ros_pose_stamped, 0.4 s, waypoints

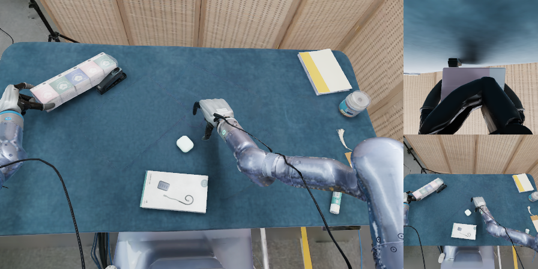R 494 -29 69, -19 52 -83, 94 34 0, 83, tips -32 83 126, -41 154 131, -40 74 83, -54 73 72, -70 70 65. L 569 466 70, 66 -61 -44, 68 74 -1, 70, tips 21 84 125, 35 149 135, 38 77 89, 45 79 65, 59 73 55. Camera 150 17 748, 42 -7 -91, 1 -100 8
right_pose: {position: {x: 0.4943, y: -0.0294, z: 0.0693}, orientation: {x: -0.550, y: -0.784, z: -0.165, w: 0.237}}
right_gripper: {position: 0.0828}
right_thumb: {thumb_x: -0.0318, thumb_y: 0.0828, thumb_z: 0.1256}
right_index: {index_x: -0.0409, index_y: 0.1545, index_z: 0.1311}
right_middle: {middle_x: -0.0401, middle_y: 0.0745, middle_z: 0.0832}
right_ring: {ring_x: -0.0537, ring_y: 0.0735, ring_z: 0.0717}
right_little: {little_x: -0.0696, little_y: 0.0703, little_z: 0.0651}
left_pose: {position: {x: 0.5691, y: 0.4656, z: 0.0697}, orientation: {x: 0.307, y: 0.791, z: -0.196, w: 0.492}}
left_gripper: {position: 0.0702}
left_thumb: {thumb_x: 0.0214, thumb_y: 0.0842, thumb_z: 0.1253}
left_index: {index_x: 0.0354, index_y: 0.1485, index_z: 0.1347}
left_middle: {middle_x: 0.0376, middle_y: 0.0774, middle_z: 0.0893}
left_ring: {ring_x: 0.0446, ring_y: 0.0795, ring_z: 0.0653}
left_little: {little_x: 0.0588, little_y: 0.0731, little_z: 0.0554}

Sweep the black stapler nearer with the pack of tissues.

right_pose: {position: {x: 0.4796, y: -0.0143, z: 0.0635}, orientation: {x: -0.491, y: -0.851, z: -0.091, w: 0.160}}
right_gripper: {position: 0.0797}
right_index: {index_x: -0.0409, index_y: 0.1546, index_z: 0.1311}
left_pose: {position: {x: 0.5456, y: 0.4352, z: 0.0624}, orientation: {x: 0.425, y: 0.747, z: -0.255, w: 0.442}}
left_gripper: {position: 0.0237}
left_thumb: {thumb_x: 0.0214, thumb_y: 0.0840, thumb_z: 0.1254}
left_index: {index_x: 0.0354, index_y: 0.1483, index_z: 0.1347}
